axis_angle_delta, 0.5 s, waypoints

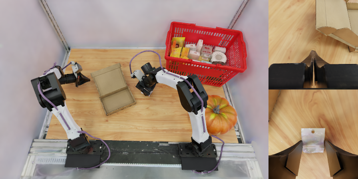R 367 -39 17, 19 32 -93, 88 -48 1, 56. L 410 342 78, 43 -83 -34, -89 -46 2, 0. Camera -164 17 952, 50 3 -87, 3 -100 -2

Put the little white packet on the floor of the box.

right position: -0.2 -0.1 -0.1; rotation: -0.31 0.89 0.34 0.7; gripper: 4.7
left position: 0.0 0.0 0.0; rotation: 0.78 0.54 0.32 0.2
